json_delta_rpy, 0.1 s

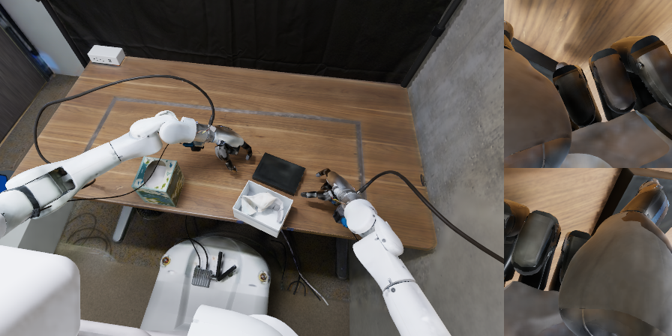R 457 -348 54, 9 60 -80, -86 45 24, 92, tips -32 -117 241, -30 -226 239, -3 -143 149, 20 -139 146, 38 -146 136. L 516 -93 49, -30 -31 -90, 87 -48 -12, 57, tips -26 129 243, -26 196 243, -4 148 150, 15 150 144, 34 154 132. Camera 31 -214 876, 50 8 -87, 16 -99 0

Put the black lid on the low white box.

{"right": {"position": {"x": 5.3, "y": -0.6, "z": -1.2}, "rotation": {"roll": -2.0, "pitch": -1.2, "yaw": 1.5}, "grip": 1.00}, "left": {"position": {"x": -0.6, "y": -3.0, "z": -4.7}, "rotation": {"roll": -0.1, "pitch": 0.6, "yaw": 1.0}, "grip": 0.63}}
